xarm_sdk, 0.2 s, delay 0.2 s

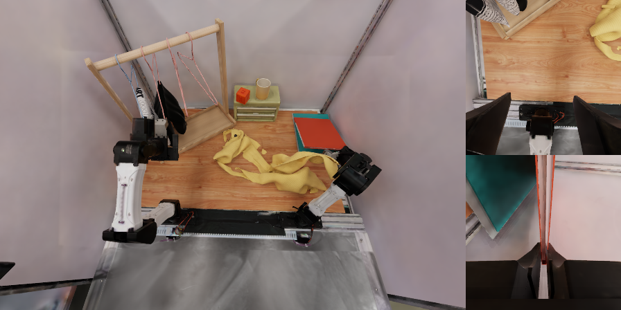R 368 -575 107, 96 -2 -29, 29 -3 96, 7. L 190 304 300, 60 1 -80, 0 -100 0, 87. Camera -195 11 954, 51 2 -86, 3 -100 -1
right.set_servo_cartesian([368.2, -575.2, 107.3, 106.8, -1.6, 88.4])
right.set_gripper_position(73)
left.set_servo_cartesian([190.3, 303.8, 299.9, -179.7, -36.6, 0.0])
left.set_gripper_position(844)

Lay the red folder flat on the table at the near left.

right.set_servo_cartesian([375.0, -566.9, 205.7, 98.7, -0.6, 91.3])
right.set_gripper_position(0)
left.set_servo_cartesian([190.0, 304.0, 299.9, -179.7, -36.6, 0.1])
left.set_gripper_position(850)
